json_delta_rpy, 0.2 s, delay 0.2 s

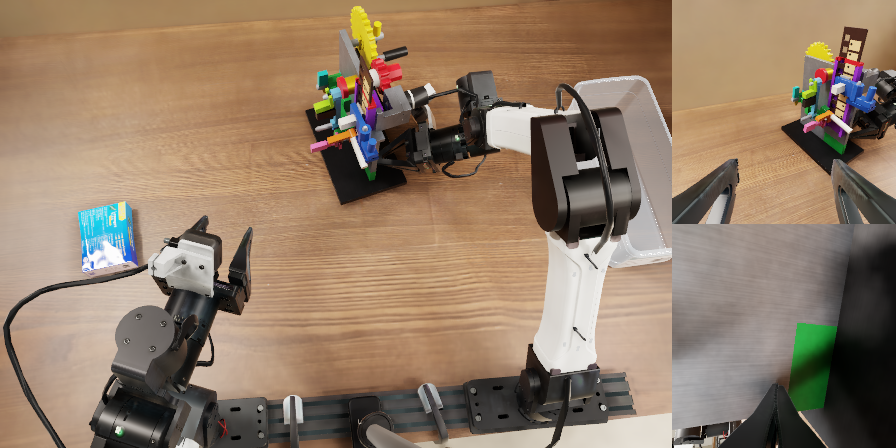R 406 -60 56, 4 94 -33, 20 -33 -92, 0. L 217 170 243, 93 -34 -14, -34 -94 0, 57. Camera -41 47 891, 37 -2 -93, -8 -100 -1

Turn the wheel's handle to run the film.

{"right": {"position": {"x": -2.3, "y": 4.7, "z": 0.5}, "rotation": {"roll": 0.6, "pitch": 0.2, "yaw": 0.4}}, "left": {"grip": 0.61}}
